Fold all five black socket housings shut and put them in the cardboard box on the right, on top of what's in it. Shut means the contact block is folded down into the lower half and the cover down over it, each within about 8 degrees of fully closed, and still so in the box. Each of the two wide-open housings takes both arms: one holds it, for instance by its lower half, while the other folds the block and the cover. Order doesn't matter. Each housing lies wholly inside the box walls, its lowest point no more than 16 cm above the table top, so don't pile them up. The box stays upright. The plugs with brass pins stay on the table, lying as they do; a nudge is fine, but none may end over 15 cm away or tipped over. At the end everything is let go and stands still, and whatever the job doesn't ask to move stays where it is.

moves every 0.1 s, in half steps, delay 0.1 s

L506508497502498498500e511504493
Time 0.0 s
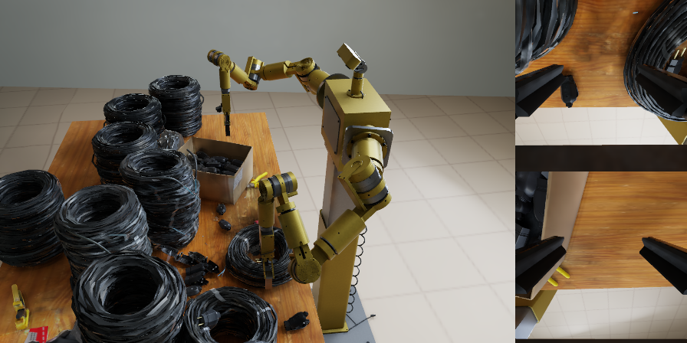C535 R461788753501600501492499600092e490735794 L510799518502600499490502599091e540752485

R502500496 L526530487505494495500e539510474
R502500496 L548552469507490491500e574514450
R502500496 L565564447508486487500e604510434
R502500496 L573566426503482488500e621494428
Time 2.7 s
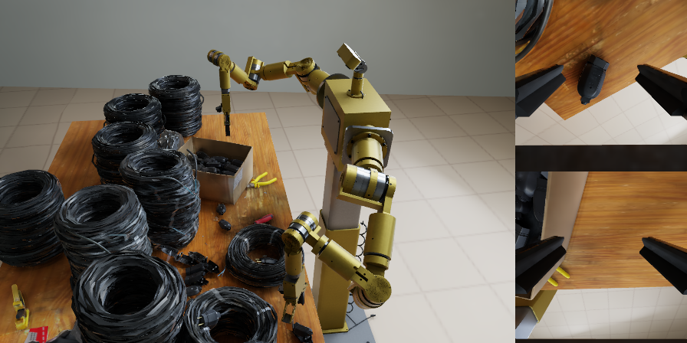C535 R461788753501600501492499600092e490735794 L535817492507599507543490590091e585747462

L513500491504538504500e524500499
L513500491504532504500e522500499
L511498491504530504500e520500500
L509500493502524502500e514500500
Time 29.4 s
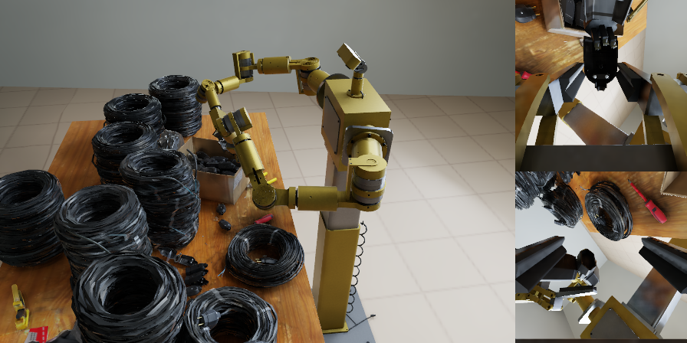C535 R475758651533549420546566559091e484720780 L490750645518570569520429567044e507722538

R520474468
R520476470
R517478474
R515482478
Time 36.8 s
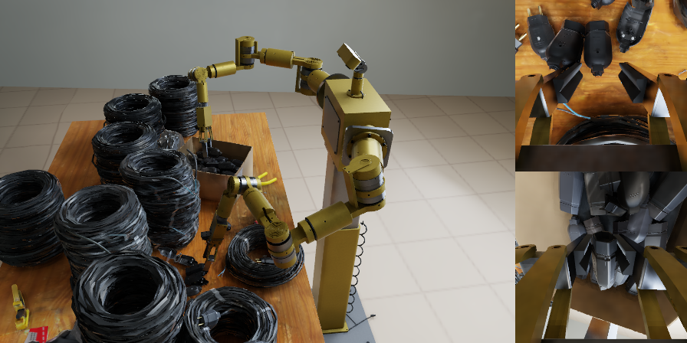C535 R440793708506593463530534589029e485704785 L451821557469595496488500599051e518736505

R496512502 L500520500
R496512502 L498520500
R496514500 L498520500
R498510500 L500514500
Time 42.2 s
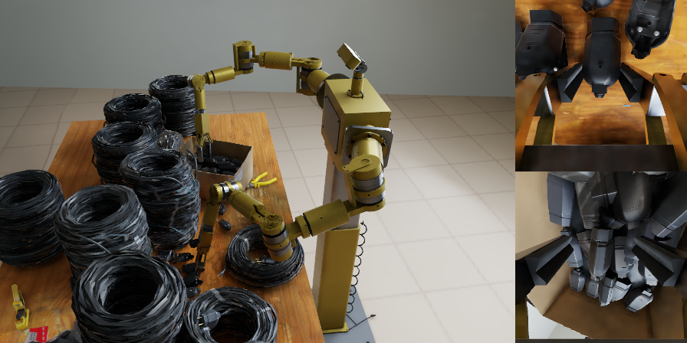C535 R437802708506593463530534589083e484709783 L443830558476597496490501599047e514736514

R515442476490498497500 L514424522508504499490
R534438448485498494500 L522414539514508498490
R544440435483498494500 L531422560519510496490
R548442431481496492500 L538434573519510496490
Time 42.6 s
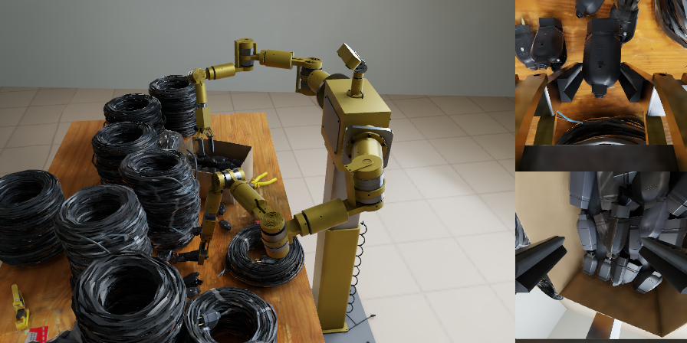C535 R442791701510589456530540587091e485706784 L447816564478598504493494600047e514731511

R550444431481496492500 L541440577521512496490
R549444429483498492500 L543442578521512494490
R551444429483496492500 L546440574521510494490
R551444429483496494500 L547440576521510494490
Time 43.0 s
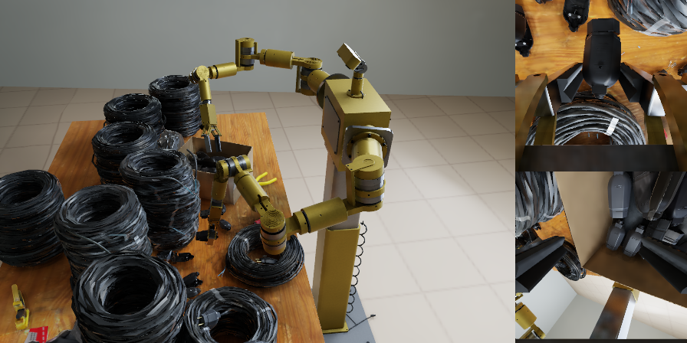C535 R452779686516582444531549581091e485706785 L456804579483597520500480598047e514728510

R551444429483498494500 L547442576519512494490
R551444429481496492500 L547442576519512496490
R551446429481496492500 L547440576521512496490
R551446429483498492500 L547440576521512494490
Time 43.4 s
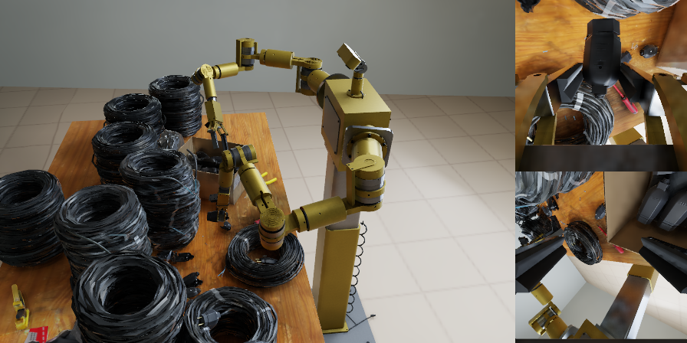C535 R462766671521572434533558574091e485706784 L467792595489593534506466594046e513726510

R553446430483496492500 L545440578521510494490
R553446430481496492500 L545442578521512496490
R543456441485496494500 L539452565517510496490
R536464454489496495500 L530460554513508495490
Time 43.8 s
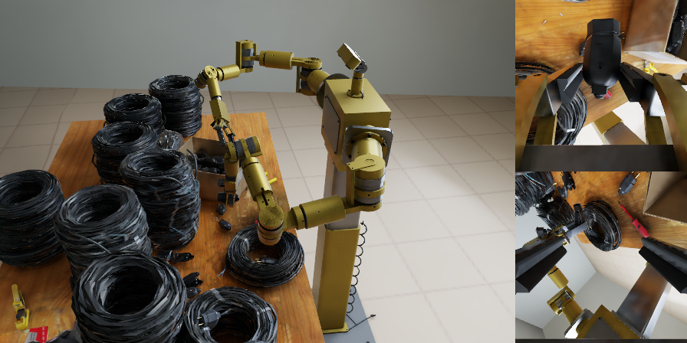C535 R472755656526562426535566567091e484708782 L476781610496588548512453587046e512725512

R519480474494498497500 L517478530506504499490
R507496493 L505494509
hold
hold
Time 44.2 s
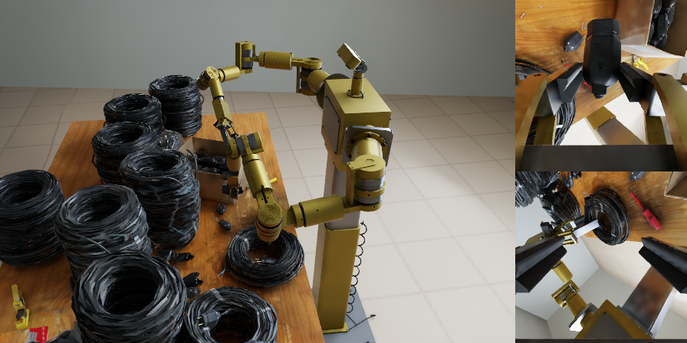C535 R476751652528558424536568564091e483708780 L479777616498586552513449585046e512724514

hold
L513480528508504499490
L526462553515508496490
L531448576519512494490
L532440590521512494490
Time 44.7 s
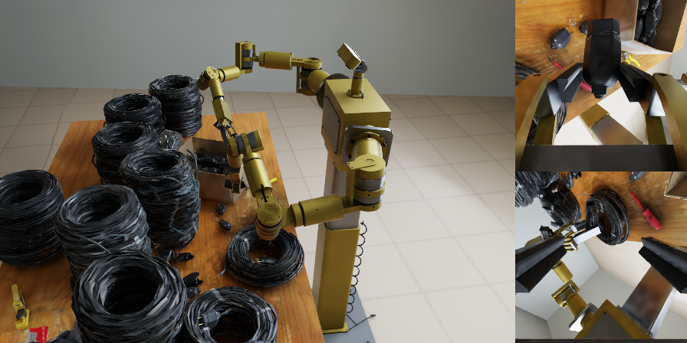C535 R476751652528558424536568564091e483708780 L482772623501582558515443581046e511724516

L521436599521512494490
L510436600521512494490
L495440592517510496490
L484444581512508497490
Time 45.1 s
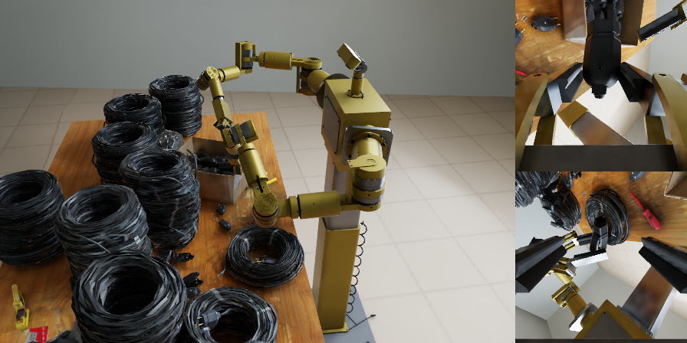C535 R476751652528558424536568564091e483708780 L485759642510572569519431570046e508722527

L485454563506504499490
L488464549
L495480528
L501492510
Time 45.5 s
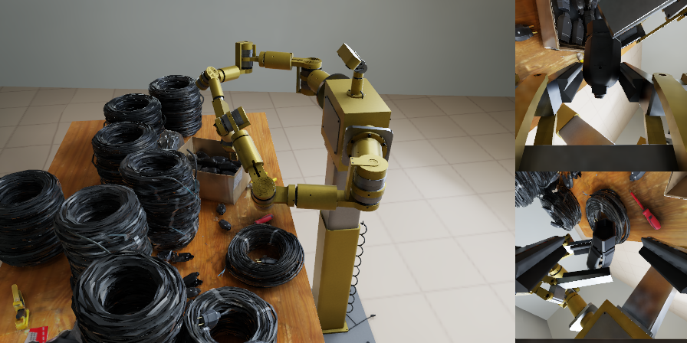C535 R476751652528558424536568564091e483708780 L482750654512569572520428566046e507716538

hold
hold
R500500502500500500460
R500500500500500500460
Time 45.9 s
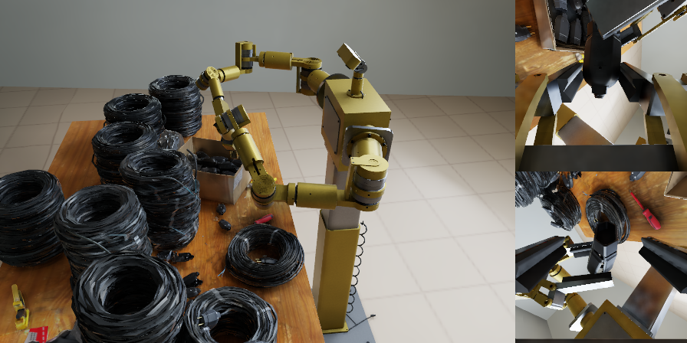C535 R476751652528558424536568564086e483708780 L482750655512569572520428566046e507715539

R500500500500500500460
R500500500500500500460
R500498500500500500460
R500498500500500500470
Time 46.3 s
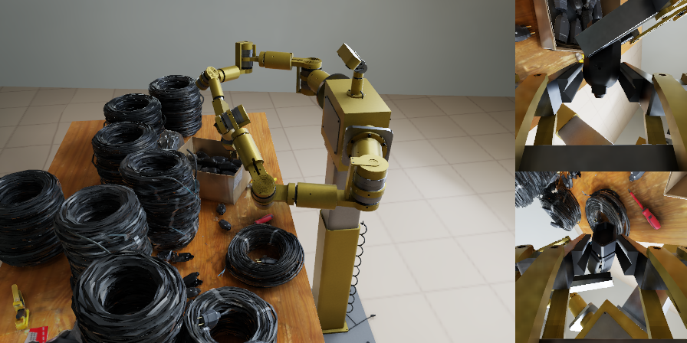C535 R476752652528558424536567565031e483708780 L482750655512569572520428566046e507715539

R500500500500500500471
R500500500500500500471
R500500500500500500471
hold
L500500500500500500540
L500500500500500500540
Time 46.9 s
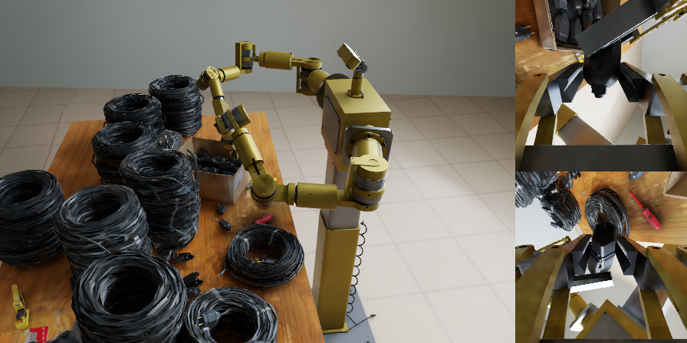C535 R476752652528558424536567565028e483708780 L482750655512569572520428566049e507715539

R500500500500500500475 L500500500500500498538
R500500500500500500476 L500500500500500498518
R500500500500500500476 L500500500500498500506
hold
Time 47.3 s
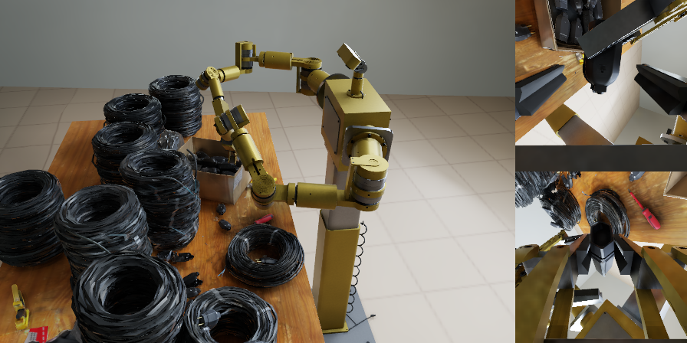C535 R476752652528558424536567565025e483708780 L482750655512569572520428566089e507715539

hold
hold
hold
hold
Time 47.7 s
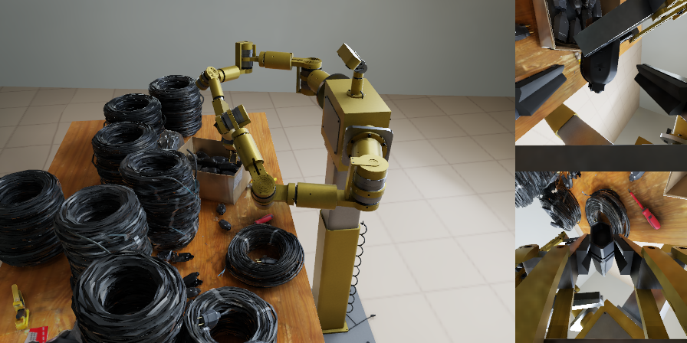C535 R476752652528558424536567565025e483708780 L482750655512569572520428566089e507715539

R495526509508502503490e500494498
R481588540531502512490e499480490
R460642582556504523490e497462477
R434650613565506530490e497450471
R419618619559508531490e501452474
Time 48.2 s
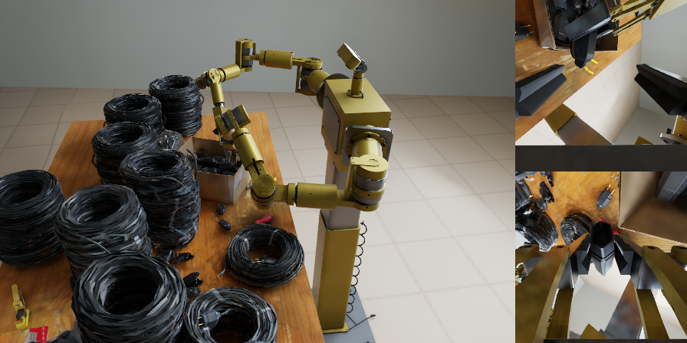C535 R470773664518580443531551580025e483704778 L482750655512569572520428566089e507715539

R437566587540506523490e502466482
R474520535515502510490e501484492
R495502505
hold
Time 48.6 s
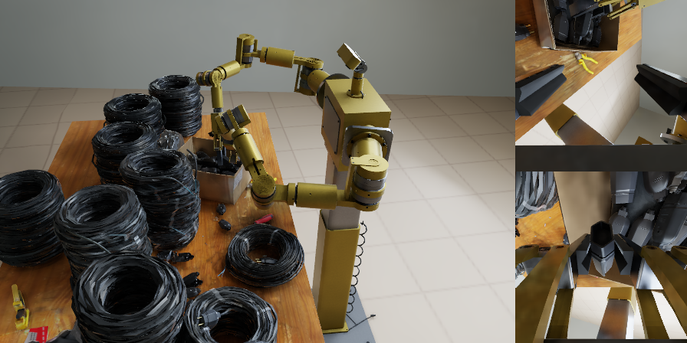C535 R460785678506592462529534589025e483698775 L482750655512569572520428566089e507715539

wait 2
L480520484496498504500e500500496
L429578435480490514500e501510478
L375646366463482526500e503524456
L347692297448478532500e508536434
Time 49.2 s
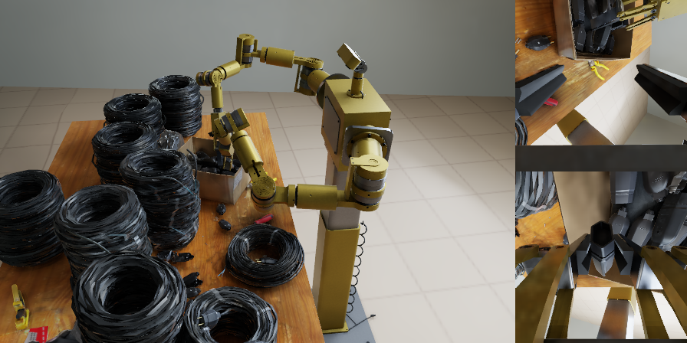C535 R460786679506592462529534589025e483698775 L472761646503576565522436574089e507716536

L408622360466486518500e507524457
L419620335462488516500e510524453
L395654260443490525500e515532437
L436606327462492514500e512524453
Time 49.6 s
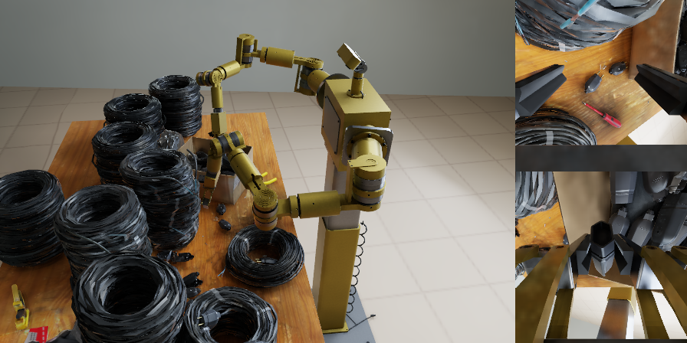C535 R460786679506592462529534589025e483698775 L448791608482591536522468592089e509722526

L460584342467496510500e513522457
L455586319458498513500e515522455
L473568352467496508500e512518465
L493526441488498503500e506508485
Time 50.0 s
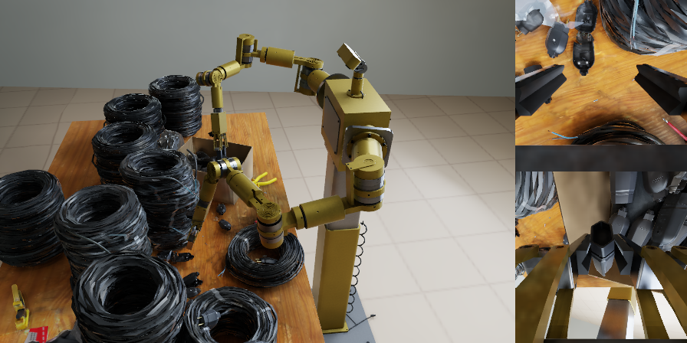C535 R460786679506592462529534589025e483698775 L437810572472596509521497598089e511727517

L501506488
hold
hold
hold
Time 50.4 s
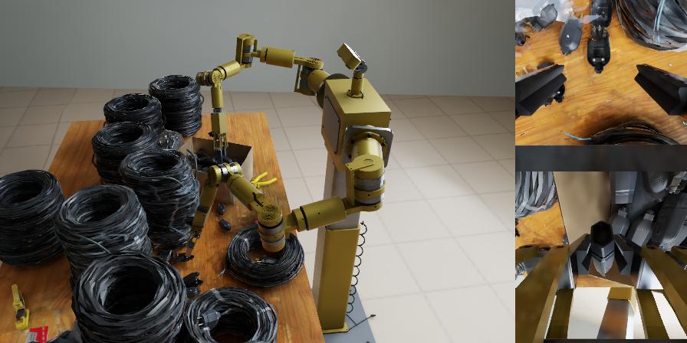C535 R460786679506592462529534589025e483698775 L437812568471596506521500598089e512727515

hold
R500506500 L494506501498502498473
R500514500 L488512501498502496473
R500518500 L486512502499500494481
R500518500 L485512504
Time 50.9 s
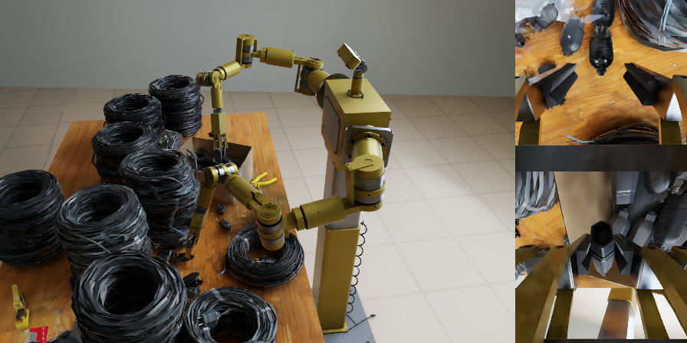C535 R460786678505592462529535589025e483698775 L436813567474596505521501598062e511727518

R500518500 L485510506498500496500
R502518500 L487512505499500494500
R502518502 L487510507499500494500
R500518502 L491512505
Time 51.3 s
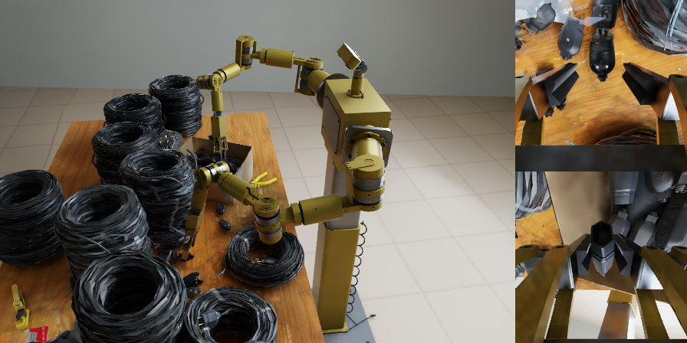C535 R460790678506592462529535589025e483700775 L433816567477597504522501598061e510726524

R500518500 L493516505
R502518500 L496518502
R502516500 L498516502
R500514502 L498514502
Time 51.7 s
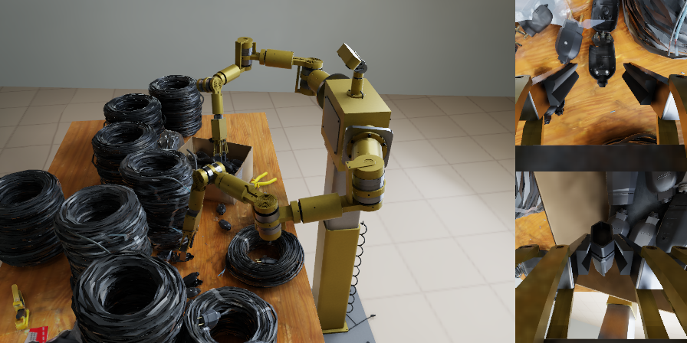C535 R460793678506592462530535589025e483702775 L431818568478597504521501598061e509727528

R500512500 L498514502
R500510500 L500512502
R500508500 L500510502
R500508500 L500510502
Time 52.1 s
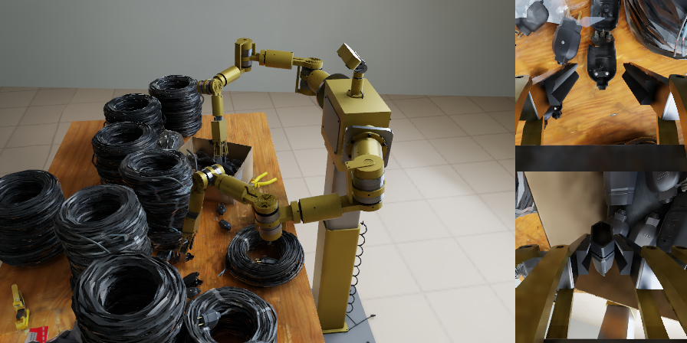C535 R460796678506592462529535589025e483703775 L431821568478597504521501598061e509728529

R502510500 L500508500
R502508500 L500508500
R500508502 L498508500
R500506500 L498508502
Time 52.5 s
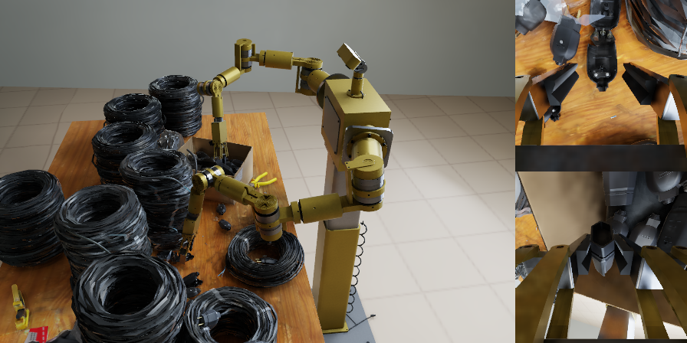C535 R460797678506592462529535589025e483704775 L430823568478597504521501598061e509729530

R502506500 L500506502
R500506500 L500506502
R500506500 L500506500
R500504500 L500506500
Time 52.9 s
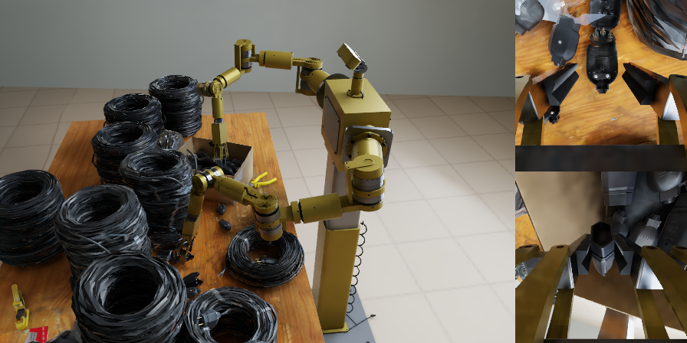C535 R460798678506592462529535589025e482704775 L430824568478597504522501598061e509729531

R500504500 L500504500
R500506500 L500504500
R502506500 L500506502
R502504500 L500506502
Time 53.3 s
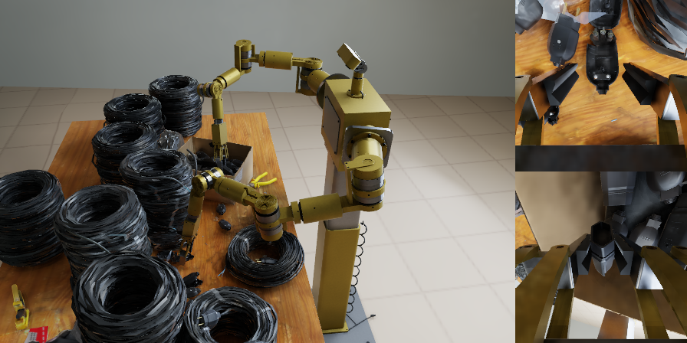C535 R460799678506592462529535589025e482705775 L430825568478597504521501598061e509730531

R500504500 L500506502
R500506502 L498504500
R500506500 L500504500
L500504502
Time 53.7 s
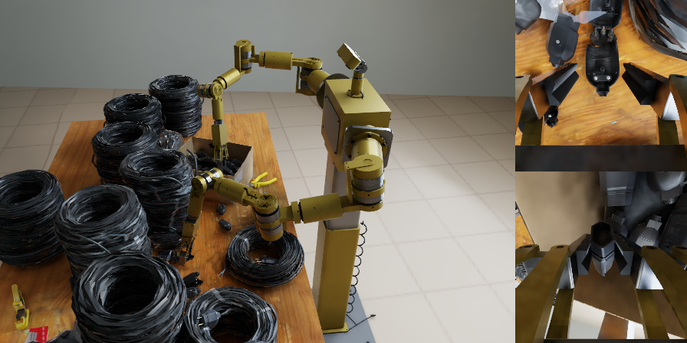C535 R460800678506592462529535589025e482705775 L430826568478597504522501598061e509730532

hold
hold
hold
hold
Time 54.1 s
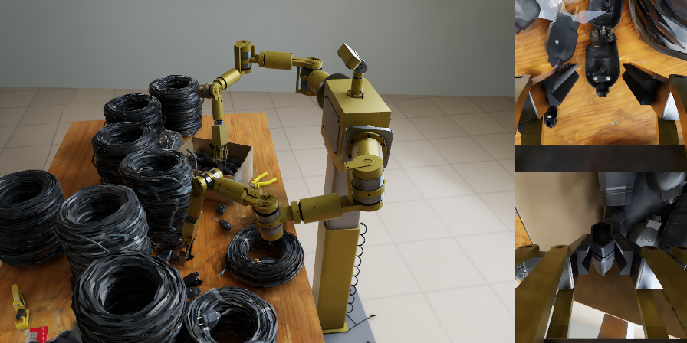C535 R460800678506592462529535589025e482705775 L429826568478597504521501598061e509730532

R500498500500500500540 L500500500500500500469
R500498500500500500540 L500500500500500500469
R500500500500500500540 L500498500500500500478
R500500500500500500540 L500498500500500500487
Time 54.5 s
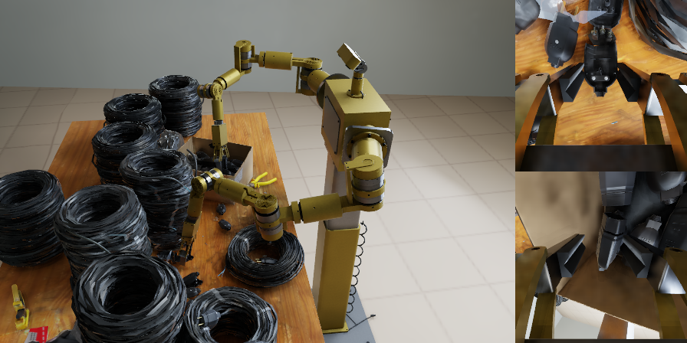C535 R460800678506592462529535589056e482705775 L429826568478597504522501598044e509730532

R500480504500500500527 L506474499500500500487
R499460506500500500517 L512448497500500500487
R500440496491500495500 L529424493508500499490
R506426487479498489500 L550412490514502498490
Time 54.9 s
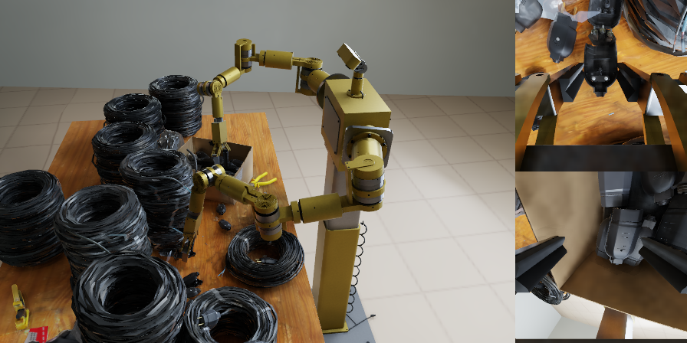C535 R460796679507592462529535589091e483704776 L433820569479598505522500598044e510728528

R514436465474500485500 L560422483518502498490
R523448444472500483500 L564438485518500498490
R530456435472500483500 L568448488517500496490
R530456433472500483500 L569448494517502496490
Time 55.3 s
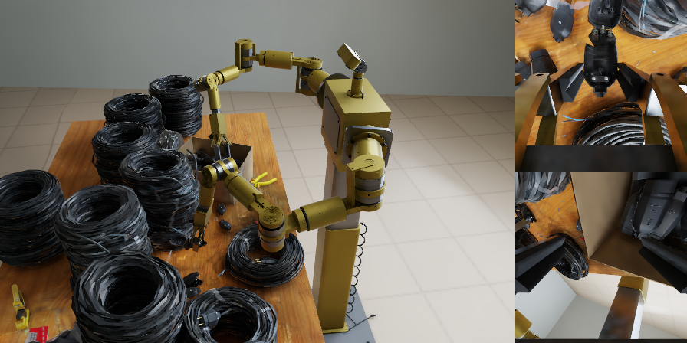C535 R464782670517582445532548582091e483706779 L446805568481597517523487596044e514725509

R532456433470498482500 L570448500519502496490
R532456433470498480500 L570448502519500496490
R532458435472498481500 L567448512517500496490
R532456433472500483500 L566448520517502496490
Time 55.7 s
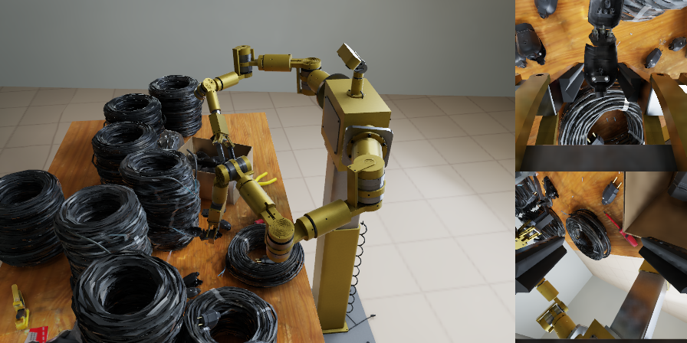C535 R470772656527565429538560570091e483714778 L461794570485594530523474594044e520725496

R527464445476500485500 L552456522515502496490
R523472456481498488500 L538466521512500497490
R515488478491498493500 L519482512506500499490
R505498493 L506494501
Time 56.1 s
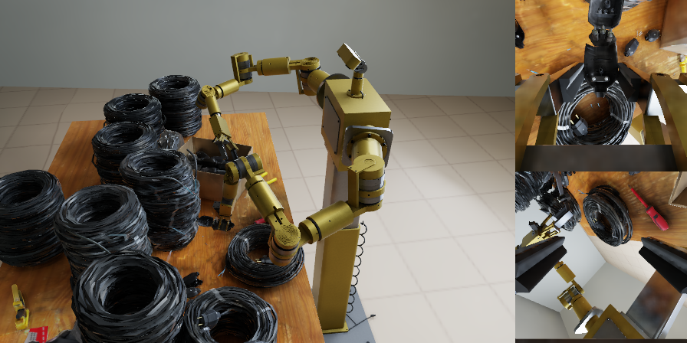C535 R475765645533551420544567560091e483721776 L471786574488591539523464591044e523725491

R500500500
hold
hold
L516482522506500499490
L533462542512500497490
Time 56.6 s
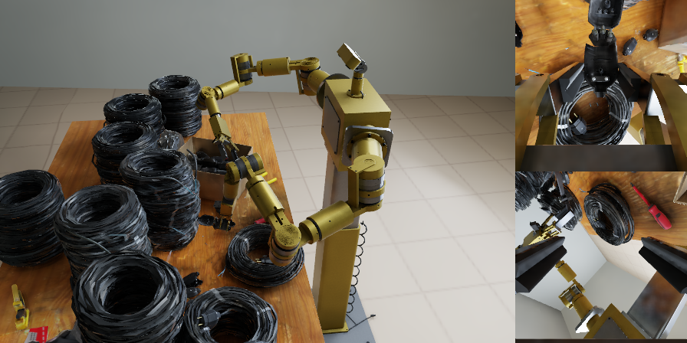C535 R475765645533550420544567560091e483722775 L472786575489591540523463590044e523725491

L537446565519502496490
L535438579521504494490
L526434586523502495490
L517434593523502497490
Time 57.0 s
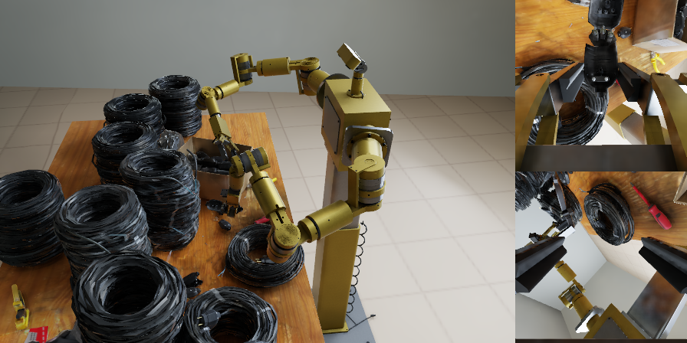C535 R475765645533550420544567560091e483722775 L479775588493585552521451584044e522724492

L513436592521504496490
L511434594521504494490
L511434594523502495490
L513434594523502495490
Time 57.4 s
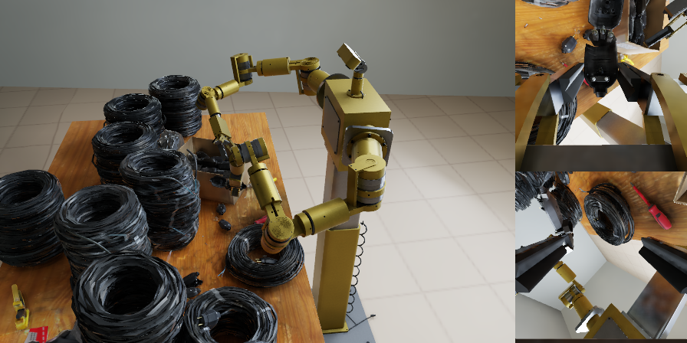C535 R475765645533550420544567560091e483722775 L482761608496576565521437575044e518723498

L520442583517502496490
L524446573510502497490
L521456557
L517466546
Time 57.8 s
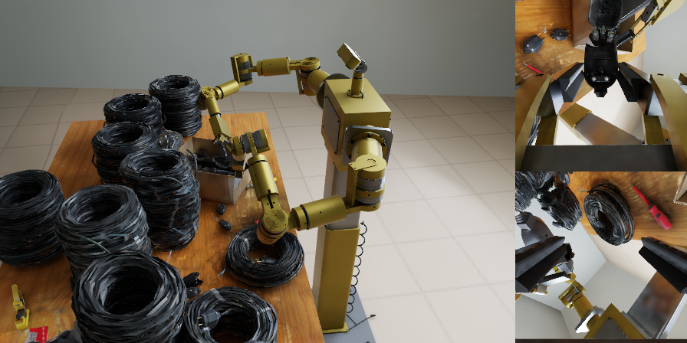C535 R475765645533550420544567560091e483722775 L486750624499569573519429568044e514721505

L509482525
L505494509
hold
hold
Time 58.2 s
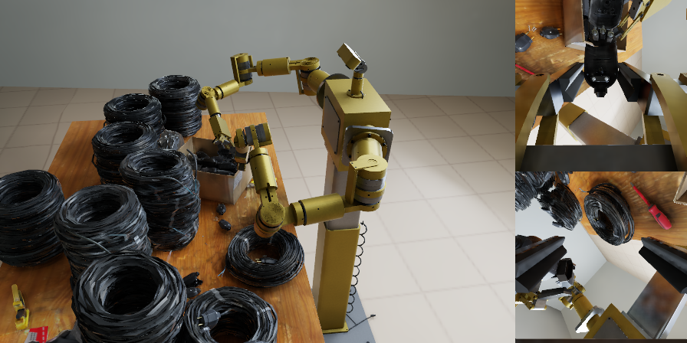C535 R475765645533550420544567560091e483721774 L488746629499568573519428567044e513719508

R495488487
R489474475
R492468467
R496466465
R502466464
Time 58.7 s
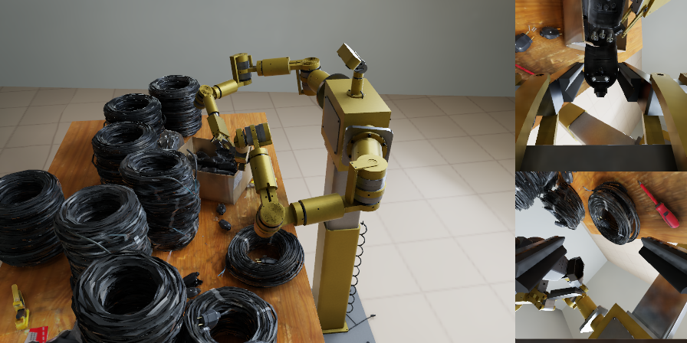C535 R474761640533550420545567560091e482719770 L488746629499568573519428567044e513719508

R504468464
R510470465
R514470465
R518472466
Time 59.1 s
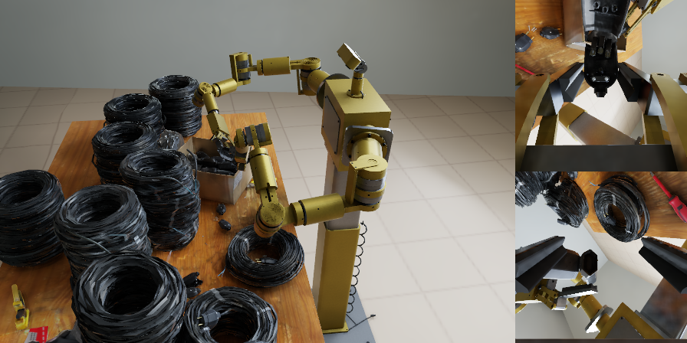C535 R475754633534550420545567560091e481716764 L488746629499568573519428567044e513719508

R520474466
R520478470
R517480474
R515484478
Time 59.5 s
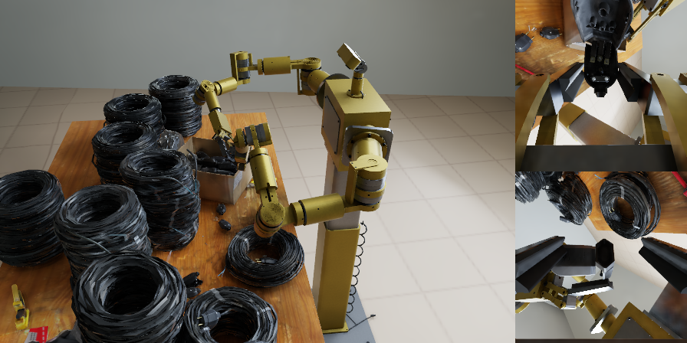C535 R478749627533549420545567559091e481713759 L488746629499568573519428567044e513719508

R514486482
R509492489
R505496495
R502498496
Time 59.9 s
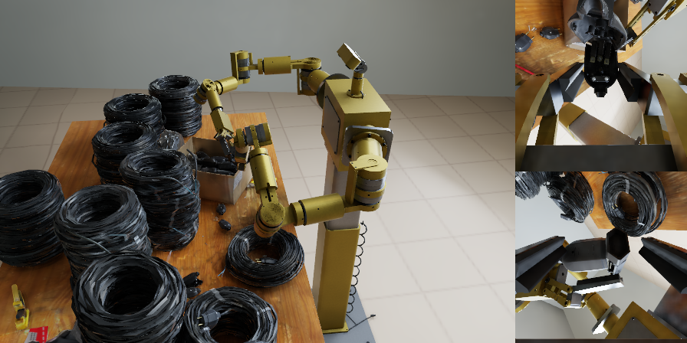C535 R480747623533549419545567559091e481712757 L488746629499568573519428567044e513719508

R502498496
hold
hold
hold
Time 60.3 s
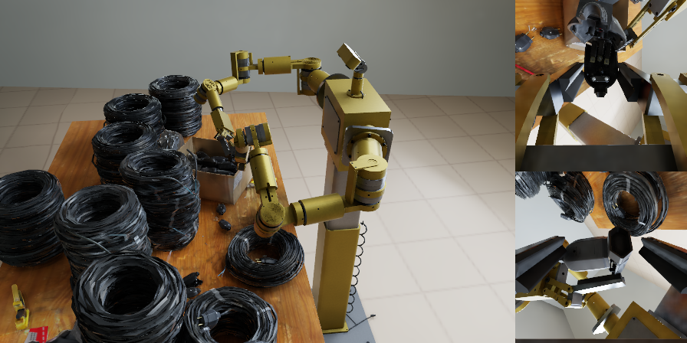C535 R480746623533549420544567559091e481712757 L488746629499568573519428567044e513719508

hold
R500500500500500500460
R500498500500500500460
R500500500500500500460
R500498500500500500460
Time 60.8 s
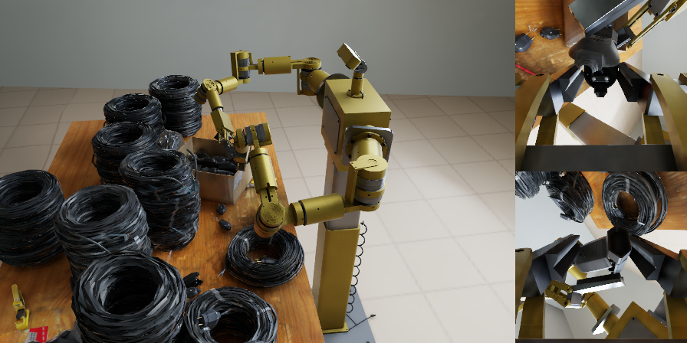C535 R480747623533550420544567560055e481712757 L487746628499568573519428567044e513719508

R500498500500500500460
R500498500500500500460
R500496498500500500460
hold
